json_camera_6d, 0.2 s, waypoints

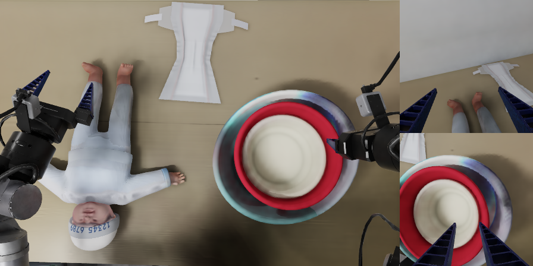R 321 13 760, -25 -15 96, 96 -17 22, 40. L -298 -120 739, 27 -89 37, 96 28 -4, 103. Camera 970, -1 -14 -99
{"right": {"position": [0.321, 0.013, 0.760], "rotation": [-0.127, -0.975, -0.181, 0.960, -0.167, 0.225], "gripper": 0.040}, "left": {"position": [-0.298, -0.120, 0.739], "rotation": [0.071, -0.366, -0.928, 0.959, 0.280, -0.038], "gripper": 0.103}}

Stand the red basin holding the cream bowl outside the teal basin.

{"right": {"position": [0.335, 0.016, 0.767], "rotation": [-0.130, -0.988, -0.089, 0.957, -0.148, 0.248], "gripper": 0.040}, "left": {"position": [-0.298, -0.120, 0.739], "rotation": [0.071, -0.366, -0.928, 0.959, 0.280, -0.038], "gripper": 0.103}}
